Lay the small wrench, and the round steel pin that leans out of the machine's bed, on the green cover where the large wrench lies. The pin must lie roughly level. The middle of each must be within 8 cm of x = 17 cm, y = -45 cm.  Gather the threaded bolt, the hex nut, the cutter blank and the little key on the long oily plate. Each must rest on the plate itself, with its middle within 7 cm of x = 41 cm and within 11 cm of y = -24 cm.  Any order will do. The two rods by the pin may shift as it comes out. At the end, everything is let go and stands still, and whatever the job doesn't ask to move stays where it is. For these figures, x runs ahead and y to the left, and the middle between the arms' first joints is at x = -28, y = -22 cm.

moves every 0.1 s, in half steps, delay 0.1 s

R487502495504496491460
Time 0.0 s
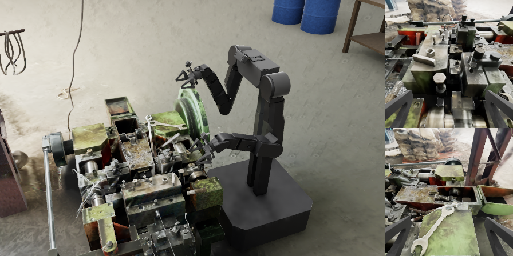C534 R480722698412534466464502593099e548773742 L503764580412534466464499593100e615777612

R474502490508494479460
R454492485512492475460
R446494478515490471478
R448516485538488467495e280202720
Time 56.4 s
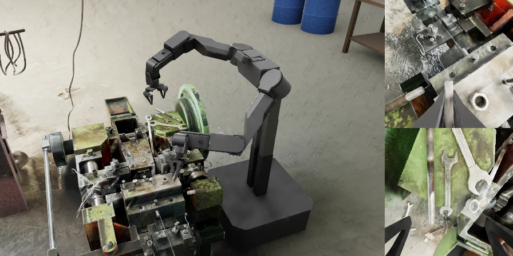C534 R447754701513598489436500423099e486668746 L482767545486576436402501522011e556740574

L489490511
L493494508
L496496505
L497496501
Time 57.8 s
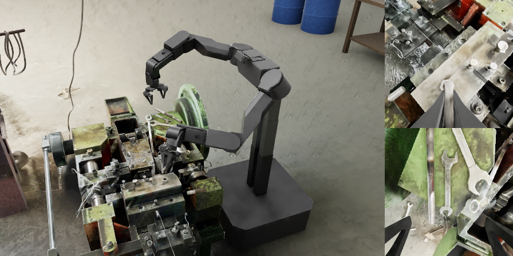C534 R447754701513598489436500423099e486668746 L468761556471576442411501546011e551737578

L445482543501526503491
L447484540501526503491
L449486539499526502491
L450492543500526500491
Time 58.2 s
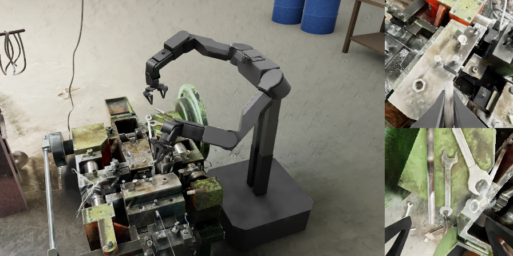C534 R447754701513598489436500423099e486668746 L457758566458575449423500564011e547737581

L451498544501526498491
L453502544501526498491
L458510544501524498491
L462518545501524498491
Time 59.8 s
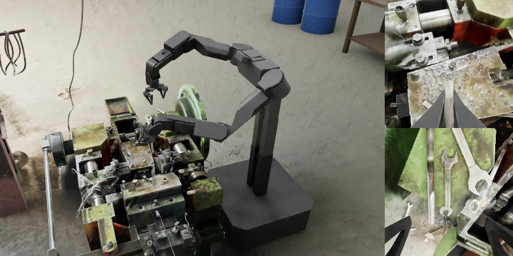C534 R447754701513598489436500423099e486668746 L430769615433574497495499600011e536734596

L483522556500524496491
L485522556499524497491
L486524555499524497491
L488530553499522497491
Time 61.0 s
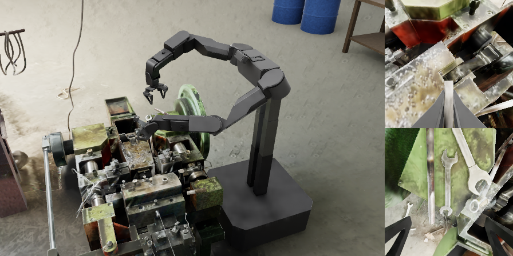C534 R447754701513598489436500423099e486668746 L426778638434573518526499597011e531731605

L515538484
L515540482
L517542483e505504491
L516540480e506504489
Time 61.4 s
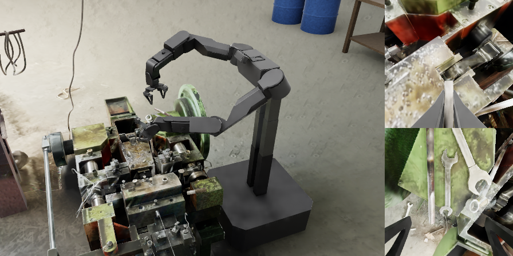C534 R447754701513598489436500423099e486668746 L427781639434573519526498597011e531733605

L514530475495498496491
L507520475
L507522477
L508522478
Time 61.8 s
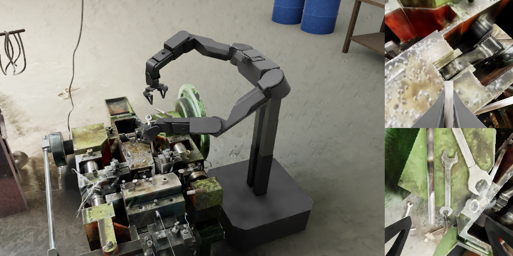C534 R447754701513598489436500423099e486668746 L428783639435574518527499596011e532732604

L507520481
L507520481
L506518483
L506514485
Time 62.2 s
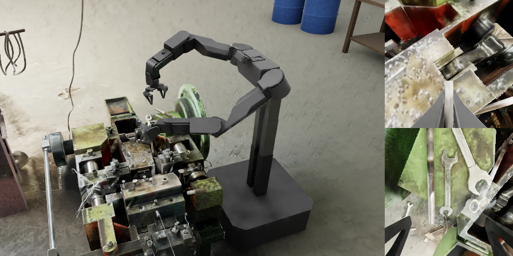C534 R447754701513598489436500423099e486668746 L429784638435574518526500597011e532733604

L502508490
L501502496
hold
L499496502
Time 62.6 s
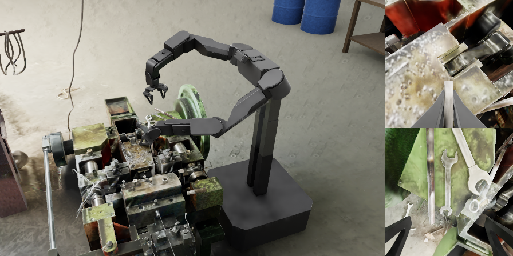C534 R447754701513598489436500423099e486668746 L429786636436575517525500597011e532733604

hold
L499498502500502500527
L499500502500502500527
L498498499500500500523
hold
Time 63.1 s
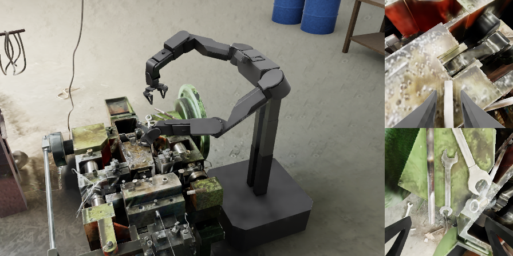C534 R447754701513598489436500423099e486668746 L429786636436575517525500597036e532733604

hold
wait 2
L500480500
L500462500
L500438487
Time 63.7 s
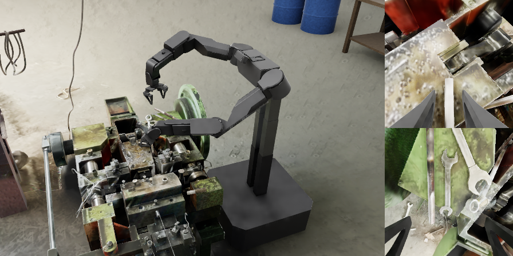C534 R447754701513598489436500423099e486668746 L430786635438577515524500597036e533733602

L499418480502502505500
L500420461502502507518
L500430449502502507518
L506442440502502507510
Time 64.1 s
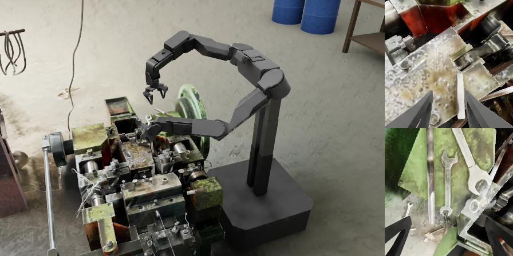C534 R447754701513598489436500423099e486668746 L432775627438577516524500597053e536732595

L508450439500504504500
L513454438
L511454438
L513454438500502506500
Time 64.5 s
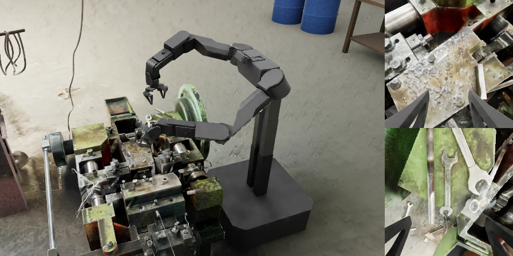C534 R447754701513598489436500423099e486668746 L435770614438577516525500597054e540731585

L513456438500502504500
L514456439
L515456437500502504500
L519458439500504506500
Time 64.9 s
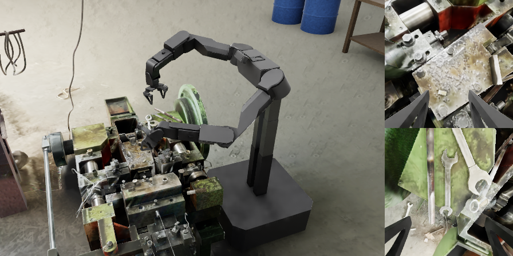C534 R447754701513598489436500423099e486668746 L439766601438577517526499597054e545729577

L521458438
L523460438
L524462441
L526466442
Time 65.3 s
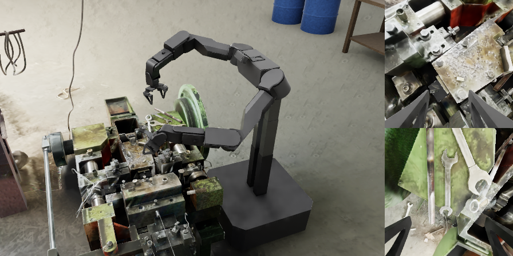C534 R447754701513598489436500423099e486668746 L444762588438577517527500596054e552727569

L529468440
L533474440501504503500
L536480443e538500472
L537488441e540504474
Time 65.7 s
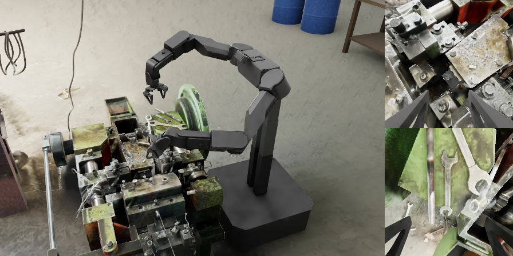C534 R447754701513598489436500423099e486668746 L451757576438576519528500596054e558725562

L538496444
L546518445
L548520446
L545520449
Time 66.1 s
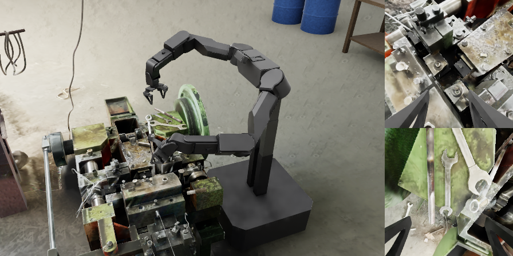C534 R447754701513598489436500423099e486668746 L458758564437575518528501596054e566725557

L542524450502502501500
L531522469
L525526473
L523530479
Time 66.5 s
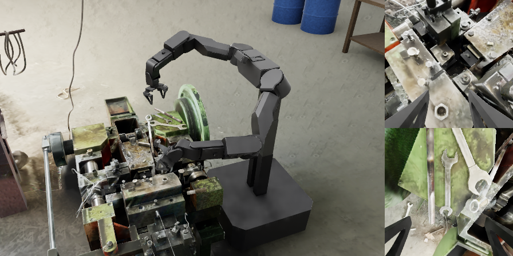C534 R447754701513598489436500423099e486668746 L463760558436574519531502595054e571724554

L524534475
L526532471
L517522483
L512522490
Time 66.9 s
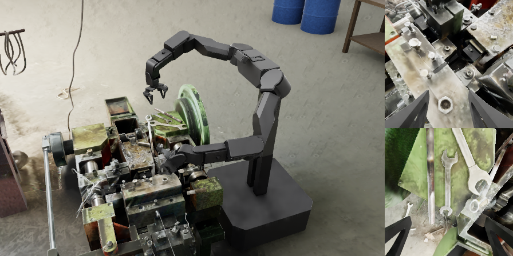C534 R447754701513598489436500423099e486668746 L466763554436574520530501595054e573725553

L508524495
L512530492
L512532492
L511530493
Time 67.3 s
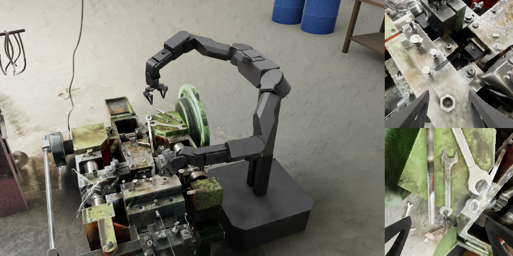C534 R447754701513598489436500423099e486668746 L467765553435573520530501595054e574725553

L511528493
L510524495
L510520497
L507516498
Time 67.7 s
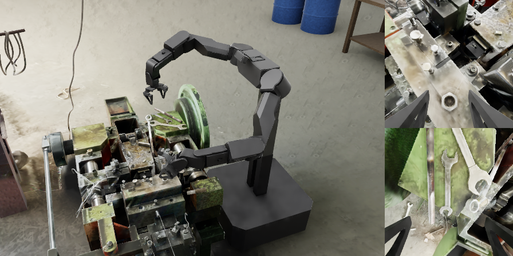C534 R447754701513598489436500423099e486668746 L467767552435573520530500595054e574726553

L507514498
L507514498
L507514498
L506512500
L504508500
